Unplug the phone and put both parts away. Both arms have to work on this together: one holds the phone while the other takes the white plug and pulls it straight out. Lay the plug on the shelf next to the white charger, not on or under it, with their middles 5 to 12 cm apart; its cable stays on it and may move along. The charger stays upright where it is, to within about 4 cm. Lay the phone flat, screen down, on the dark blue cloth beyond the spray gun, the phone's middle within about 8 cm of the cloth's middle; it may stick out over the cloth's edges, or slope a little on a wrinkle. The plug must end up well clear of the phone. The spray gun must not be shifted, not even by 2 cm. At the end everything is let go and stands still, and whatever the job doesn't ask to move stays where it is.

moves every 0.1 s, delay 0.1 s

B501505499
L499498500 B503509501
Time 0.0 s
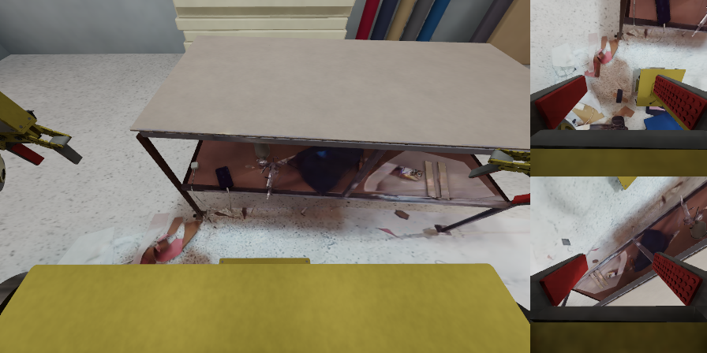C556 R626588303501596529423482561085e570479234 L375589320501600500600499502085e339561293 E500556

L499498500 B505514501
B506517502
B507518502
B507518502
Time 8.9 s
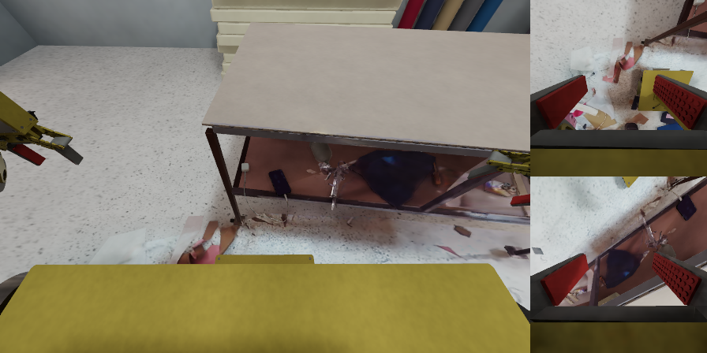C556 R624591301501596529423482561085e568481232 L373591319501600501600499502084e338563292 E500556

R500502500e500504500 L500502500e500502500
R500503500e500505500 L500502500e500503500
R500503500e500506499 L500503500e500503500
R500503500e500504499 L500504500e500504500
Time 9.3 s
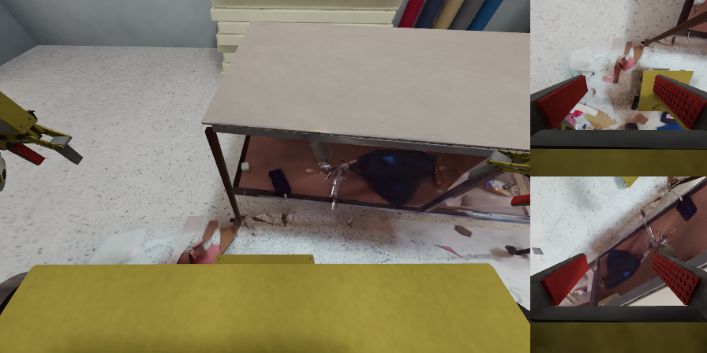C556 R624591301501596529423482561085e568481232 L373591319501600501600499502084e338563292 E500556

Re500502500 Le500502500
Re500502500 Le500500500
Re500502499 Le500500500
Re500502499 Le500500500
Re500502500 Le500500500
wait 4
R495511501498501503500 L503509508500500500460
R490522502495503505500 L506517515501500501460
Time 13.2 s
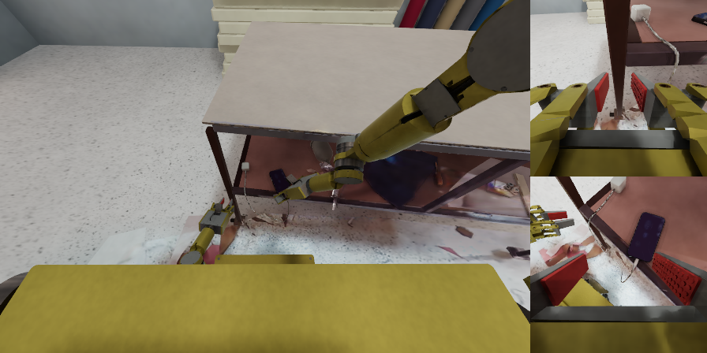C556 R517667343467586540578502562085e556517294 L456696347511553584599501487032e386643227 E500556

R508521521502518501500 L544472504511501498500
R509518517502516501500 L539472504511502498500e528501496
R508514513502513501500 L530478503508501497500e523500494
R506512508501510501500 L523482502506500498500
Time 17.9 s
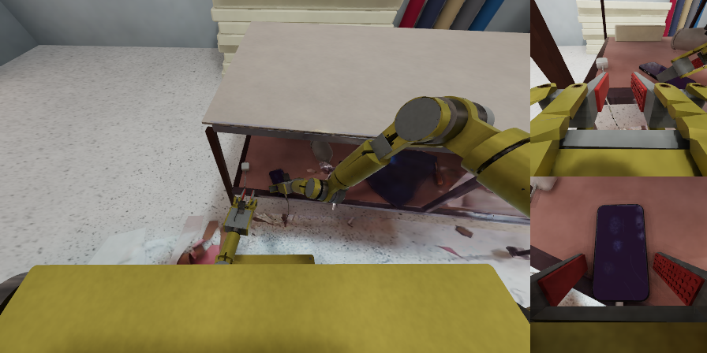C556 R519693367481582554595500532086e568552313 L481679349515531594599499484032e403644226 E500556

R500500500500500500460
R500500500500500500460
R504499503500500500460
R501498500500500500460
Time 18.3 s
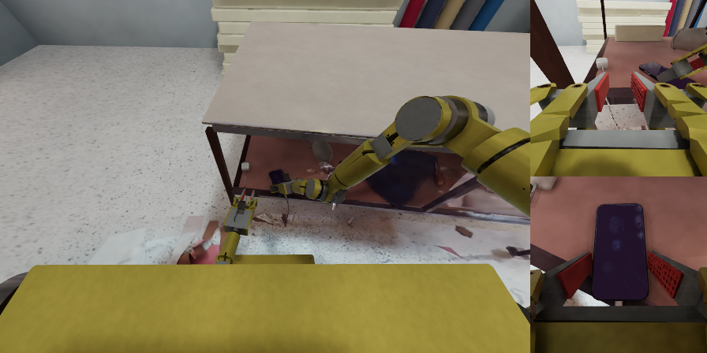C556 R519693367481582554595500532074e568552313 L481679349515531594599499484032e403644226 E500556

R501499500500500500460
hold
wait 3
R501495500500505500490 L503501500
R503489499500510500490 L505501499500502500500
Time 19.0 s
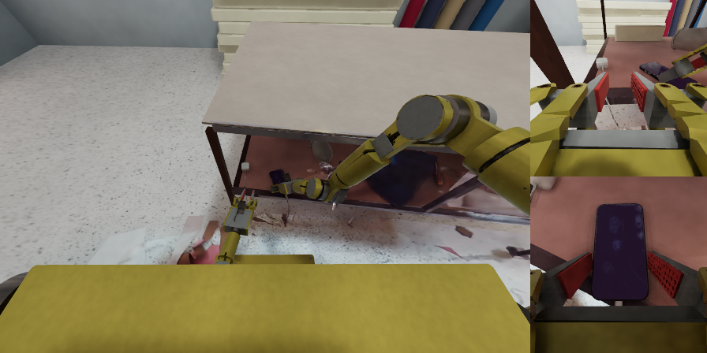C556 R520693367482583554595500531074e568551312 L481678349515531594599499484032e403644226 E500556

R505489498500515500490 L517501494500506500500
R507491497500518500490e488499495 L527502490500509500500e499500498
R507495496500521500490e494508499 L532501488501511500500e499500498
R508498495500524500490 L533502487501511500500
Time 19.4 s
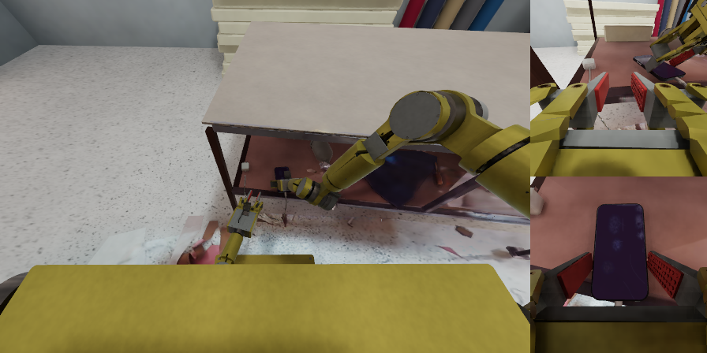C556 R523688367496582557600500506074e562549309 L490678346525530592597499474032e403644226 E500556

R510499494500524500490 L533502488500511500500
R508498494500524501490e498520501 L534502488500512500500
R508499494499522500490e505524505 L530502489501511500500
R509501494499520501490 L526502491501509500500e505500499
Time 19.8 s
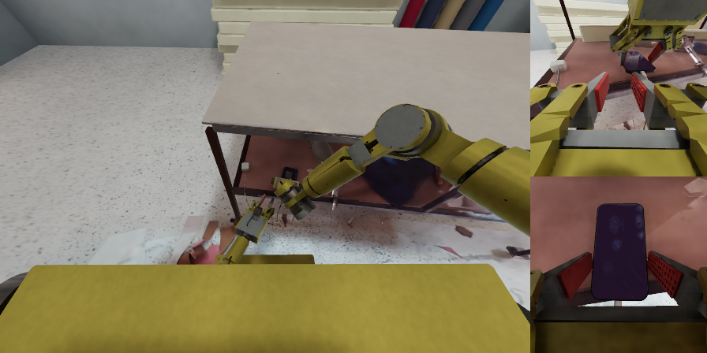C556 R527686364517582555596500470074e558555308 L504679341541530586591499458032e402644228 E500556

R505501496500515501490 L521501492500507500500e508499494
R504500497500512500490e503519502 L516502494500505500500
R503500498500509500490e508519504 L512501496500504500500
R501503496499506501490 L508500497500503500500
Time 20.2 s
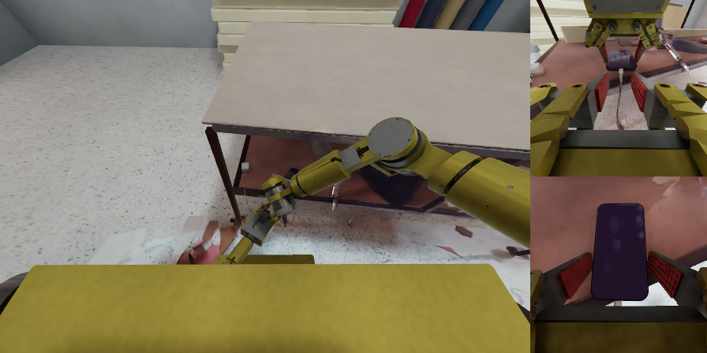C556 R530686363528582550587500450074e558562309 L513681337549530582586500449032e403644228 E500556

R501501498 L504501499e504500494
L501501500e504499493
hold
hold
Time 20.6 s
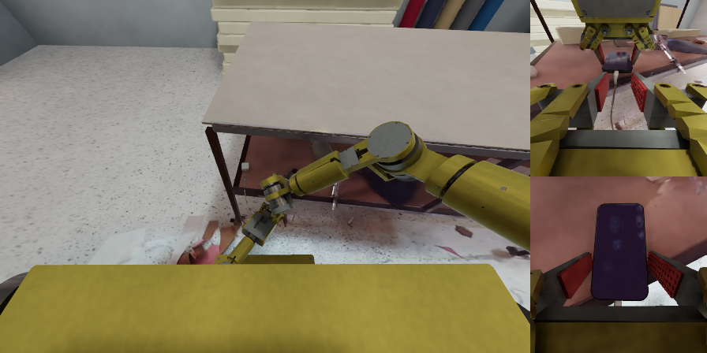C556 R531687363530582549585500447074e559564309 L515680337551529581585500447032e405644228 E500556

hold
L503502506
L506505512
L508507519500501500500
L511508524
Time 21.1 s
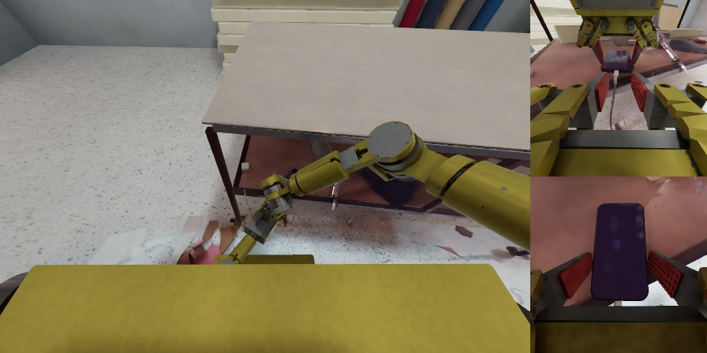C556 R531687363530582549585500447074e559564309 L517682340551530580584499446032e406644231 E500556

L509506522
L508505517500501500500
L506503513
L503502509
